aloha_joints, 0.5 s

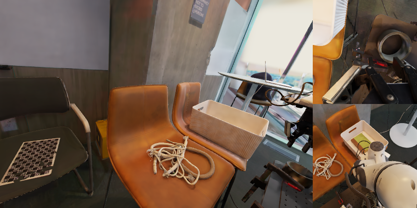R joints -32 -7 2 -159 -2 151 -138, 323 -185 137, -4 1 -100, -94 -35 4, 41. Camera 393 546 398, 68 -62 -39, -61 -78 16
[-0.557, -0.119, 0.042, -2.783, -0.041, 2.635, -2.411, 0.49]

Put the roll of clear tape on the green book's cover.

[-0.553, -0.034, 0.039, -2.826, -0.029, 2.798, -2.455, 0.49]
